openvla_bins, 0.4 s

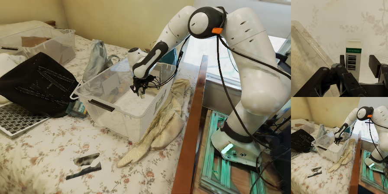R -35 -27 1066, 11 74 66, -90 35 -25, 45. Camera 679, 7 -78 -62

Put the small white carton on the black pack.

128 128 128 128 128 127 16
